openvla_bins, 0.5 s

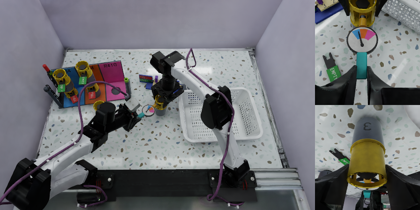R 16 -20 991, -3 50 87, 66 66 -36, 56. L -87 53 938, 70 -31 65, 65 64 -40, 18. Camera 967, 0 -49 -87

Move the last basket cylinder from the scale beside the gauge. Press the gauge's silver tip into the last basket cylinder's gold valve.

128 128 128 128 128 128 126 134 123 131 128 128 128 0
